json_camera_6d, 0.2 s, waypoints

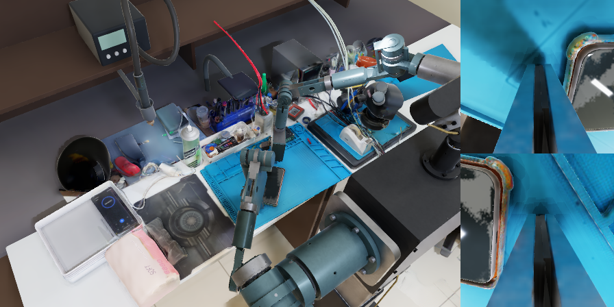R 166 24 1423, -3 71 71, 9 -70 70, 0. L 103 178 1297, 21 60 77, 25 -80 55, 0. Camera 1146, 0 -63 -78
{"right": {"position": [0.166, 0.024, 1.423], "rotation": [-0.995, -0.088, 0.039, 0.090, -0.704, 0.705], "gripper": 0.000}, "left": {"position": [0.103, 0.178, 1.297], "rotation": [-0.945, -0.074, 0.319, 0.249, -0.795, 0.553], "gripper": 0.000}}

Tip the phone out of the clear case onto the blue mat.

{"right": {"position": [0.166, 0.025, 1.425], "rotation": [-0.996, -0.088, 0.033, 0.085, -0.700, 0.709], "gripper": 0.000}, "left": {"position": [0.102, 0.180, 1.300], "rotation": [-0.946, -0.083, 0.313, 0.252, -0.796, 0.551], "gripper": 0.000}}
